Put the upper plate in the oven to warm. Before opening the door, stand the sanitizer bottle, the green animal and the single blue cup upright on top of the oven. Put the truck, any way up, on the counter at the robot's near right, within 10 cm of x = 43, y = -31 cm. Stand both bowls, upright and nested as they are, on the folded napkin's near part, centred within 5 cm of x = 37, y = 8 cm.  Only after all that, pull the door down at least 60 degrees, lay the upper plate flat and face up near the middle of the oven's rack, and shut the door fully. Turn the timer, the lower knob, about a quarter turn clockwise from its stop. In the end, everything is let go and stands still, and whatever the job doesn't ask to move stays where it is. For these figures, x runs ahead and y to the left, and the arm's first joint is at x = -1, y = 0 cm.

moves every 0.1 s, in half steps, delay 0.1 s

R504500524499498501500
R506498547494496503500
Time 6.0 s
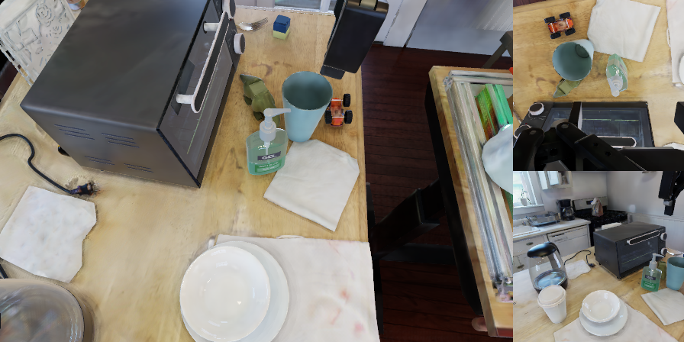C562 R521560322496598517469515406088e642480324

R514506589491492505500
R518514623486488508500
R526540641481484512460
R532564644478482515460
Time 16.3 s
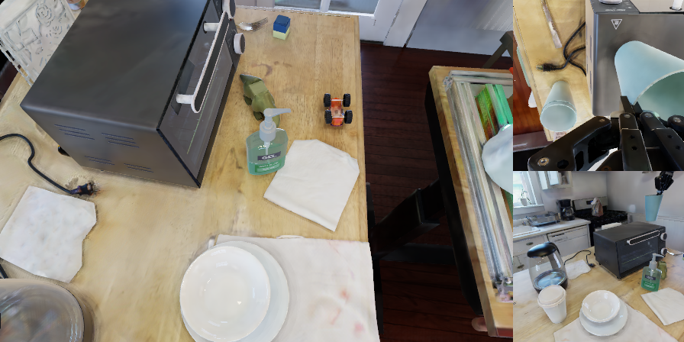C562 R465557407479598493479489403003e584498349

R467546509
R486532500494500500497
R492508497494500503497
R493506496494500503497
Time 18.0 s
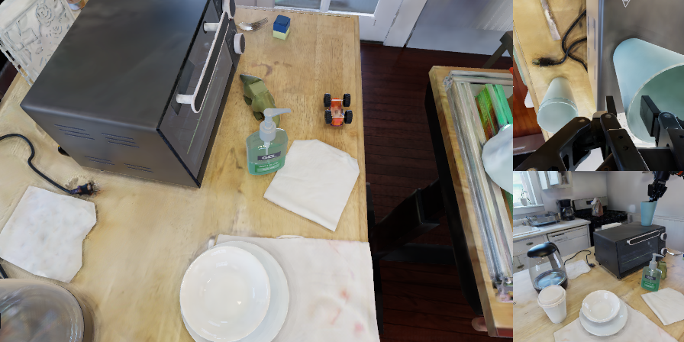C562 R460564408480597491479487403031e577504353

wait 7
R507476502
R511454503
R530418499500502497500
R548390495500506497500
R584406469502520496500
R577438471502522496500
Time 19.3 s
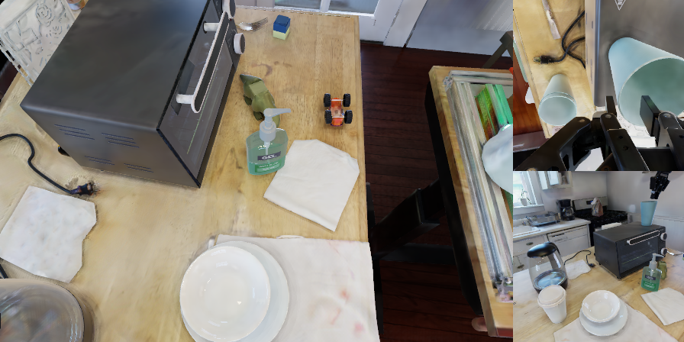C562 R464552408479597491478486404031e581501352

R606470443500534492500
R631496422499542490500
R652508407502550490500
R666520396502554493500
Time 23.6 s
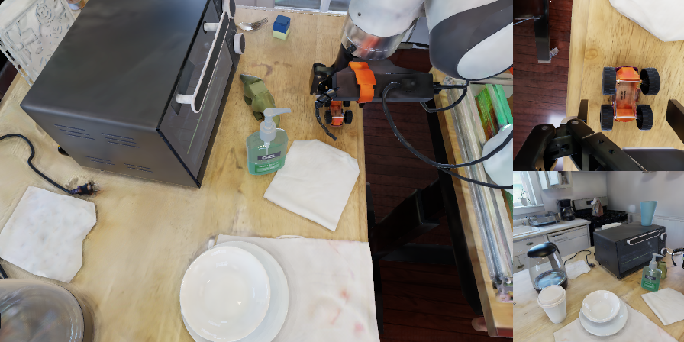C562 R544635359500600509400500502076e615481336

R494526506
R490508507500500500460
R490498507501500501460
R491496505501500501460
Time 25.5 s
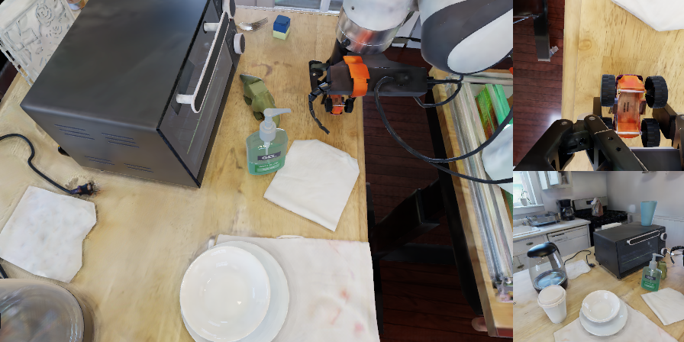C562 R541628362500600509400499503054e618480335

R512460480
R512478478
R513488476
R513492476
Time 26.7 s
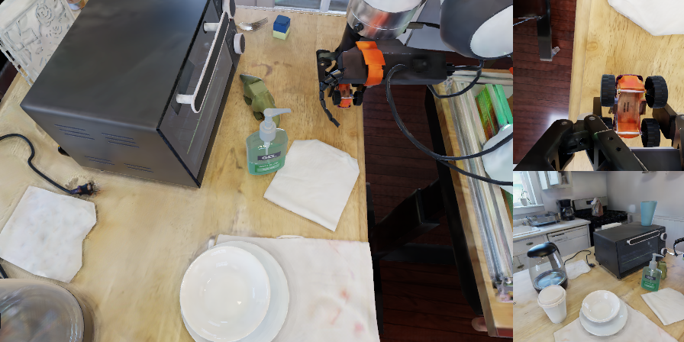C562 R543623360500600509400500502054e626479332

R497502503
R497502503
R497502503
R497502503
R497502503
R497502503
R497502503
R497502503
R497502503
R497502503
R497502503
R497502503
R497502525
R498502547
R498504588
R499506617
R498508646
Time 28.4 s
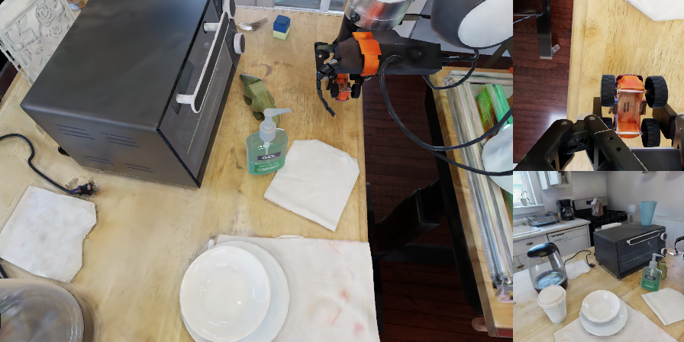C562 R543623366500600508400500502054e624479334

R496510661
R493510667
R490512670
R489514665
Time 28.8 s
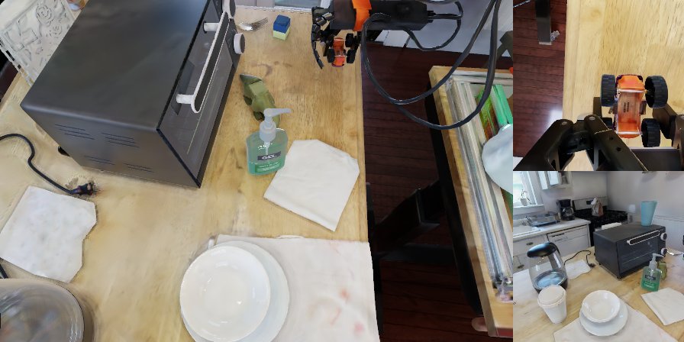C562 R544623392500600508400500503054e618481341

R488514664
R488536636
R489556607
R490570565
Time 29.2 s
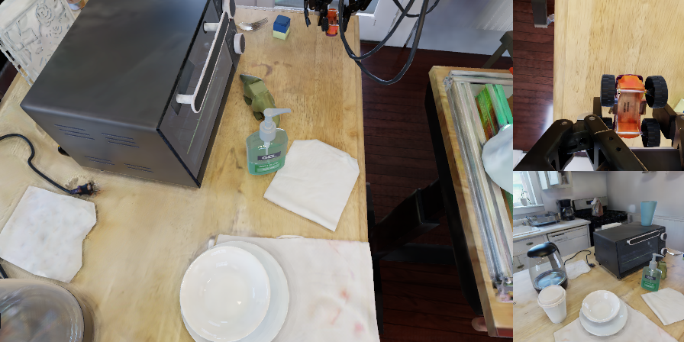C562 R544626414500600508400499503054e609484348

R488576534
R490564515
R490552507
R490528504
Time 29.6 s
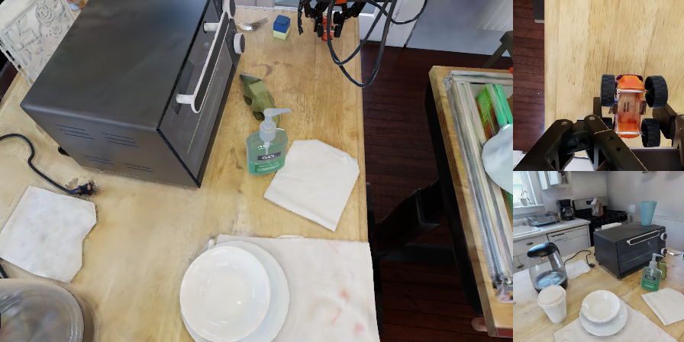C562 R544635418501600507400501502054e601489353

R489512503
R489500503
R490496501
R490496501503500503517
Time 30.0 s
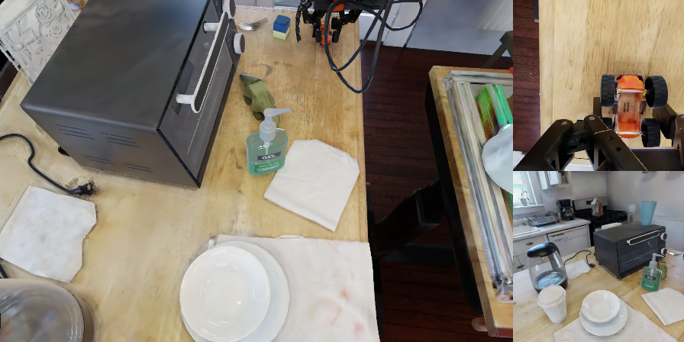C562 R543638418502600508400501502054e598490354

R492498500503500503517
R494498500501500501517
R499498499501500501511
R501500499
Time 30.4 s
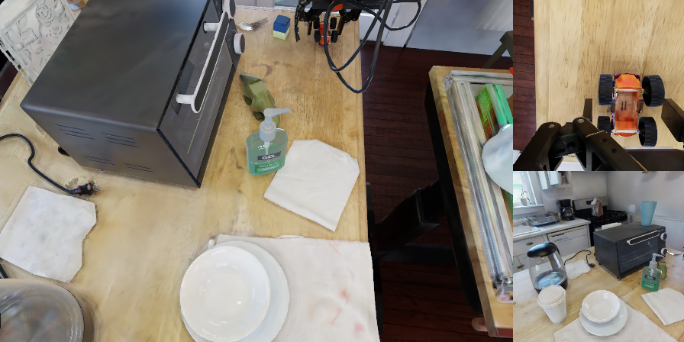C562 R542638418500600508400500502071e598490354

hold
hold
R503500497
R503500497
R503500497
R503500497
R503500497
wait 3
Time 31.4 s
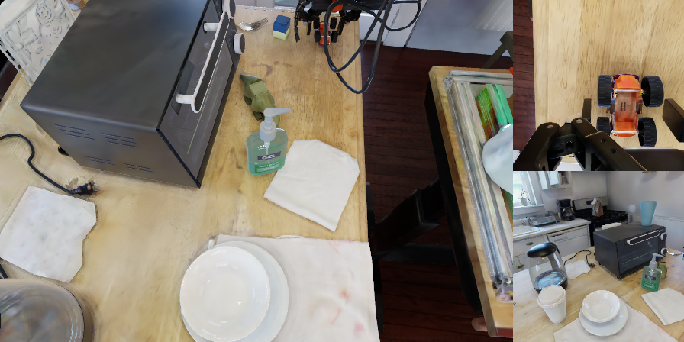C562 R542638418500600509400500502071e598490354

hold
hold
R501472499
R502446496
R488410476499498501500
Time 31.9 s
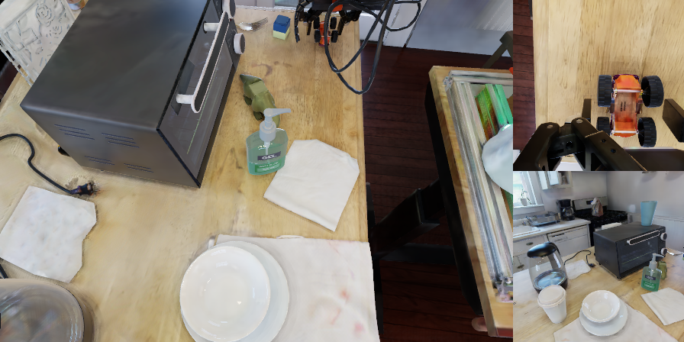C562 R542637418500600510400500502071e600489353

R478382454497494503500
R448390411494488508500
R424410374493482515500
R409438347491478517500
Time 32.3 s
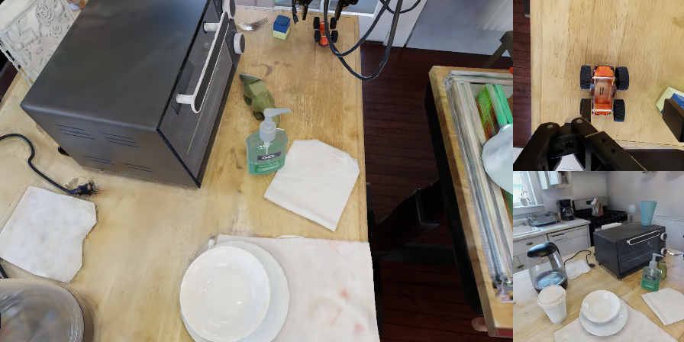C562 R534622412495599510400495497071e607485348

R402456336488476517500
R398464341490476518500
R396464348490474521500
R401478368491474520500
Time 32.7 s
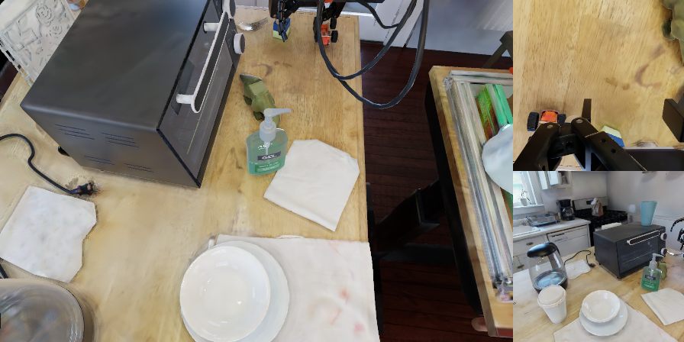C562 R520617391486599506402487487071e610483342

R411494383491474520500
R434518422493478515500
R452540455494482514500
R472542482496488507500
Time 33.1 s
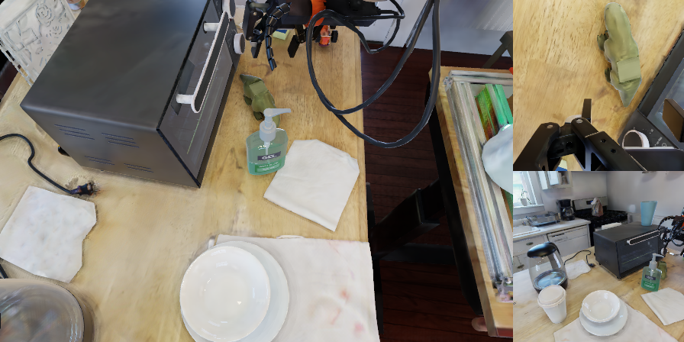C562 R507615373475597500406476475071e609483339

R483536497497494503500
R489522500
R487510498
R486504497
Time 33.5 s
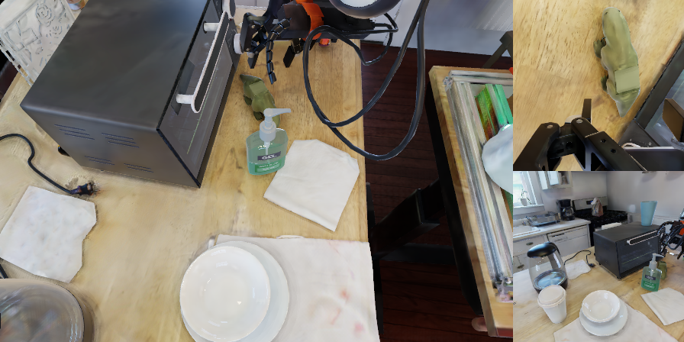C562 R507619373475597499407475474071e606484339

R486504497
R486504497
R487504498
R490506498
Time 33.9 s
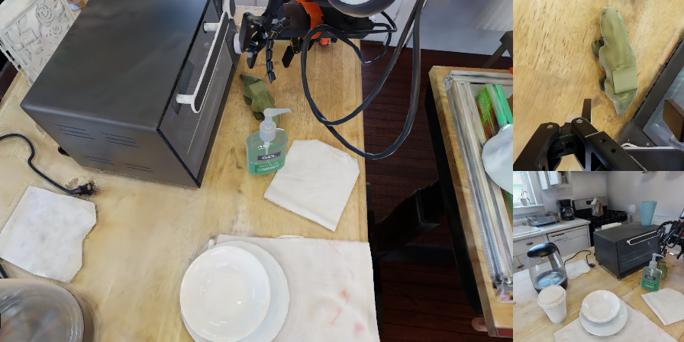C562 R506619373474597498407474474071e605484339

R494504500
hold
hold
R503498503
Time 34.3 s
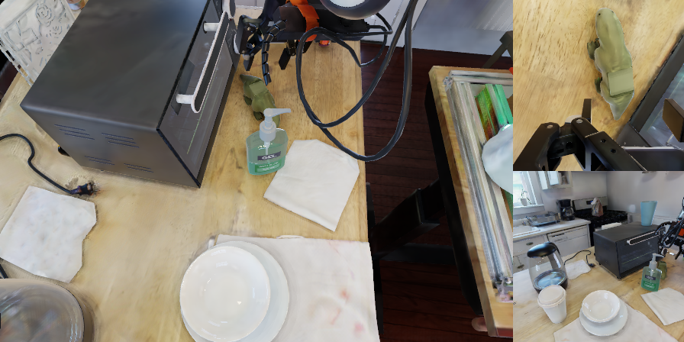C562 R504620372474597498407474473071e604484339

R504498502
R503498500
hold
hold
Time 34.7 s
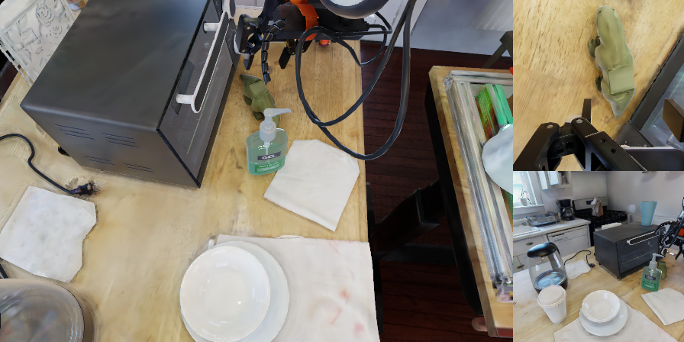C562 R505620373474597498407474473071e604485340

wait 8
R503510494500488500500
R502522490500476500500
R499550484500470500500
R493576481500468500500
R485594484500478500500
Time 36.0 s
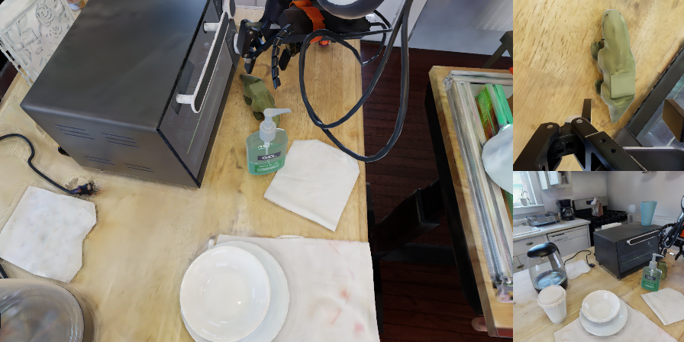C562 R505622371474596495411474463071e602485340

R475602494500488500500
R469592502
R466578505
R470552506
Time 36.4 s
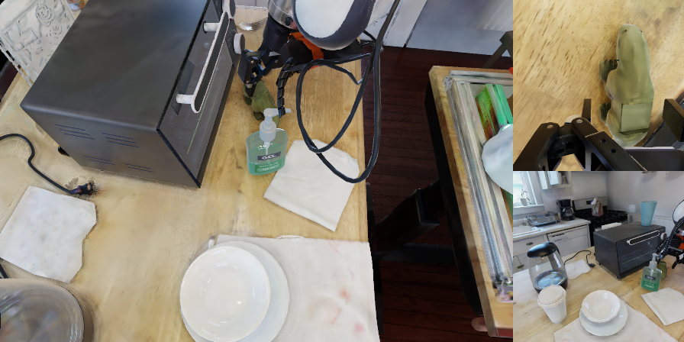C562 R504635369476597493413476456071e593490343

R476532507
R481516507500502506460
R484508507500502506460
R487506507501502504460
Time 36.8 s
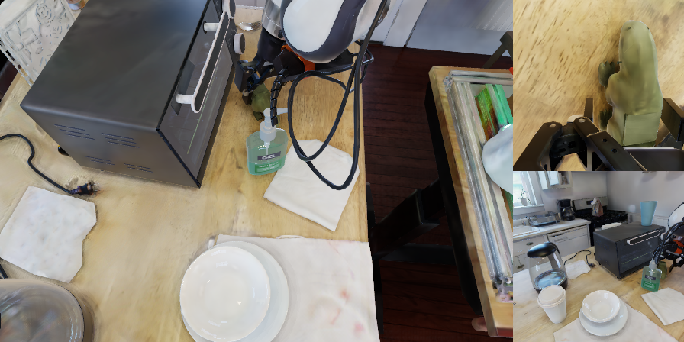C562 R503638369476597493413475456058e589492344

R489506505500500503460
R491508503500500503460
R494508503500500500460
R497508503500500500460
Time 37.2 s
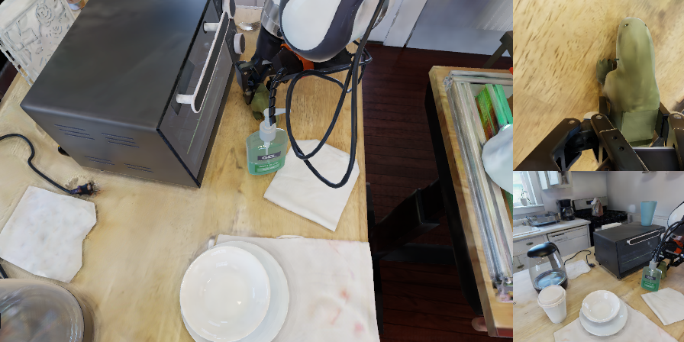C562 R501638369475596493414474457044e589493345

R499508501500500500460
R500508500
R500510500
R500510500
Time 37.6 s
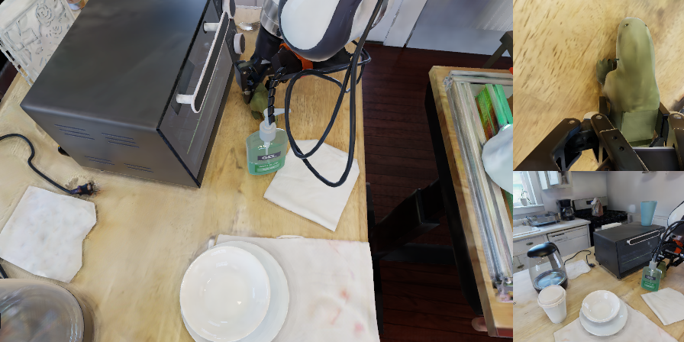C562 R501638370474596493414474457044e589493345

R500510500
R500490500
R500472500
R501442499
R503410500
R509388497
R511374495
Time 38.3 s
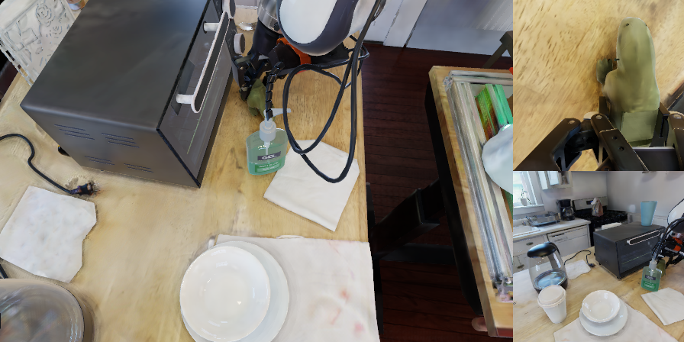C562 R500633371474596493414474456043e592491344

R512378492501502499460
R507388490501502501460
R513420488501502499460
R520450489
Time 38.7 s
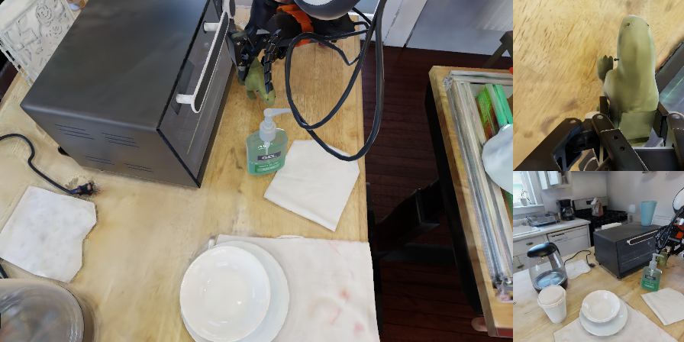C562 R498620371473596493414473456042e599487342

R524472491
R524482491
R524484491
R526484489
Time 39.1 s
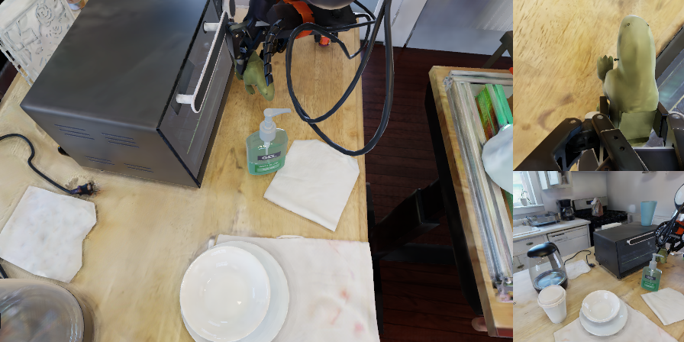C562 R498619371473596493414473456042e601486341

R521482491
R517482492
R513486496
R507494499
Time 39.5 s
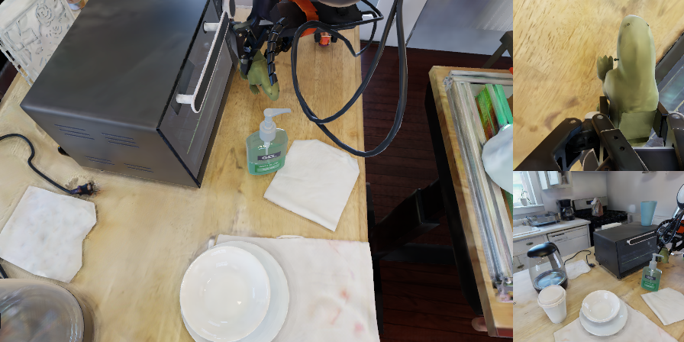C562 R501616369475597493413475457042e603485340

hold
R499504501
R496506501
R494504503
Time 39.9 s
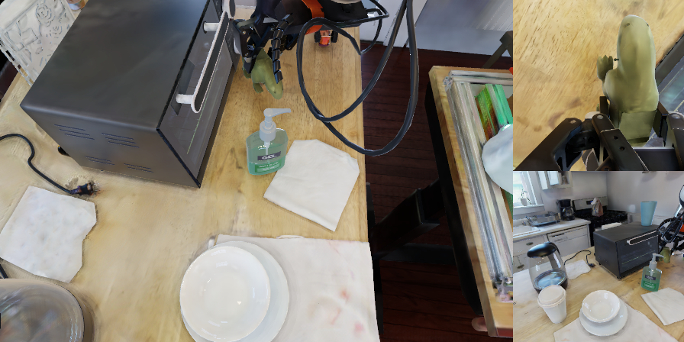C562 R502616369475597493413475457042e604484339

R494504503
R494504503
R494504503
R494504503
R494504503
R494504503
R494504503
R494502503
R493500501
R494500503
R494500503
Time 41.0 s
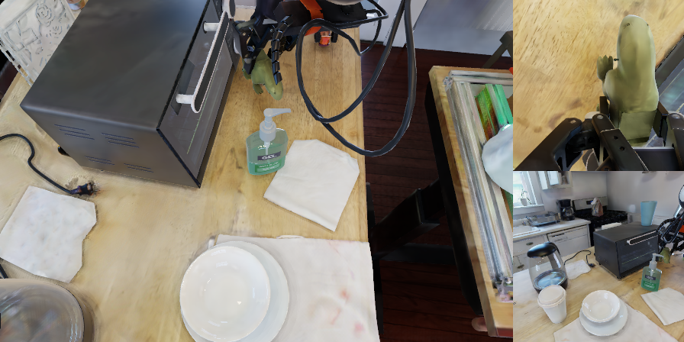C562 R502616369475597493413475457042e604484339

hold
hold
hold
hold
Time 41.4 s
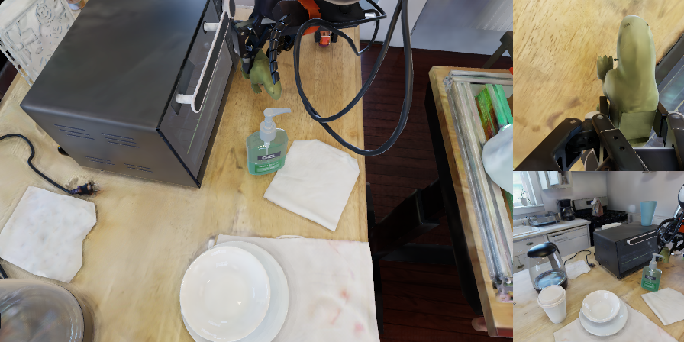C562 R501616370475597493413475457042e605484339

hold
R512480489501494501490
R523462478501490501490
R545428457499482501490
R569398437499476501490
R594372419497470500490
R611354408499466499490
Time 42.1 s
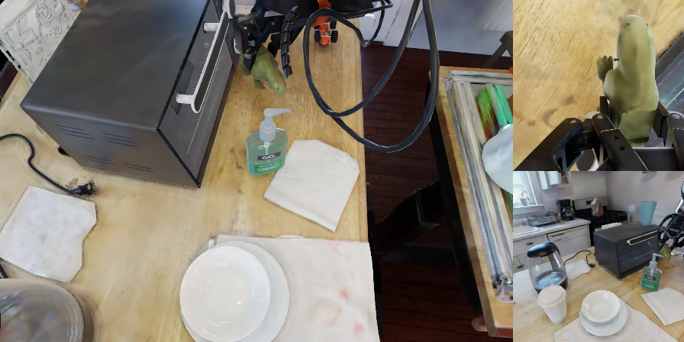C562 R503607365475596491418474449042e613482336

R604344403500458500490
R587340403500452500490
R519368427500448500490
R453398451500448500490
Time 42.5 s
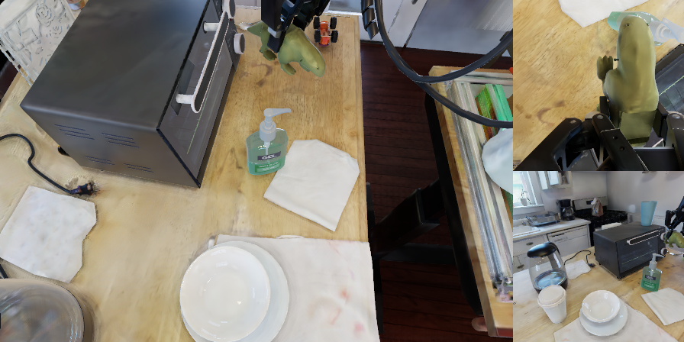C562 R512584353477596486431474432042e629479330

R391442482499452499490
R351478504499456496490
R327504519497458491490
R314516525497460491490
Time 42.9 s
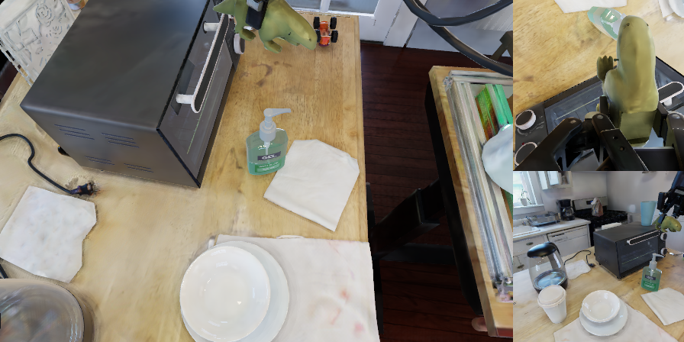C562 R497574351478596483448474418042e622480332

R310516527497460491490
R310508527497462491490
R311502525497462494490
R310496524497462494490
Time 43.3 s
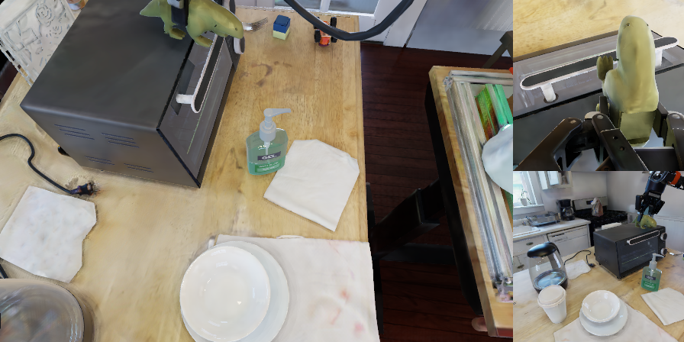C562 R474576354483596479461474411042e599487338

R328508520499464496490
R345522518499468496490
R388538510499478499490
R431552503499486499490
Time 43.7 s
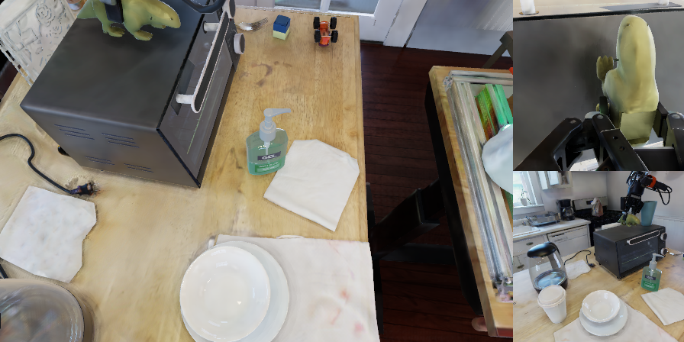C562 R450580358488597477476475406042e577503344

R466548496499492499490
R487536493499494499490
R495514491
R497512491
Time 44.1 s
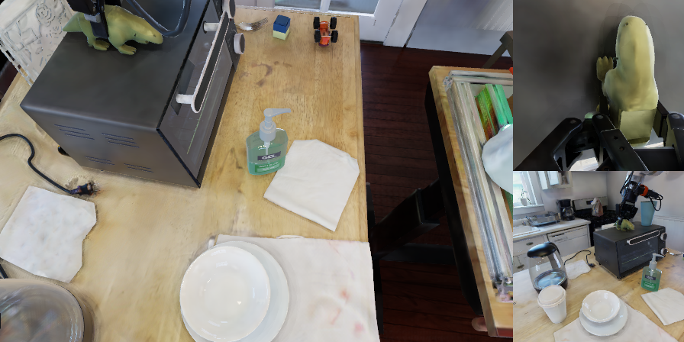C562 R446585359488596477478474406042e570510346

R497512491
R497512491
R497512491499496499516
R497512491499496499516
R497512491499496499516
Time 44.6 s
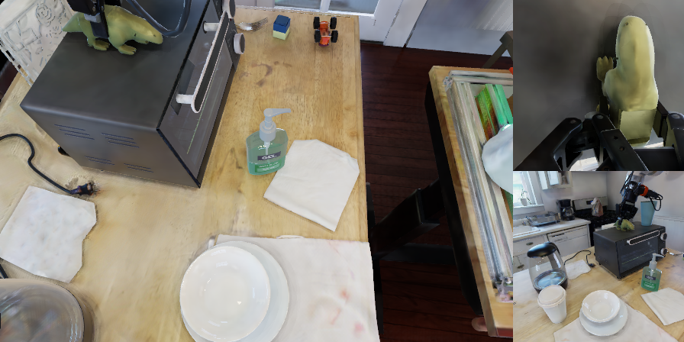C562 R446586359488596476478474406045e570510346

R499508493499498499510
hold
R499488501
R501484501
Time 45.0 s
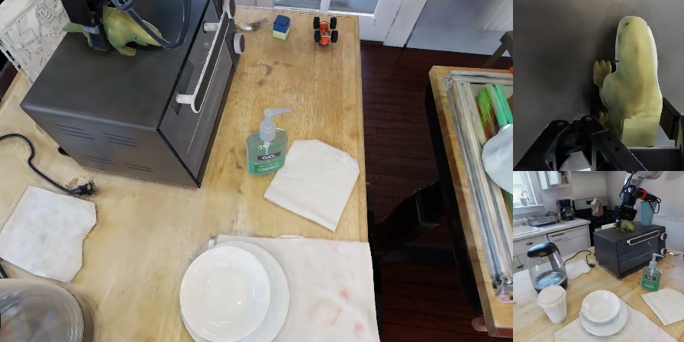C562 R445588358489596476479474406059e569512346

R504488502
R508494500
R510498499
R510498499
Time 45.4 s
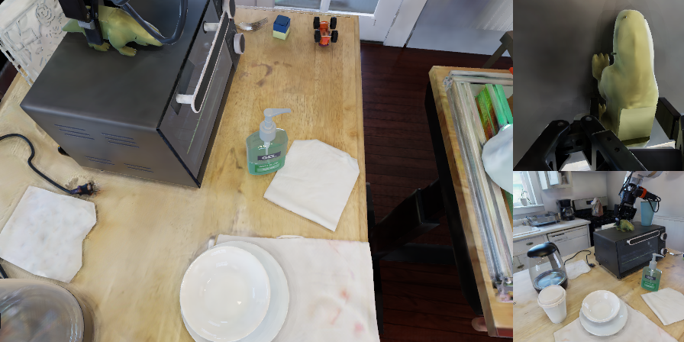C562 R444587358489596476480474406059e569512346

R508498500
R507498502
R507498502
R506498500
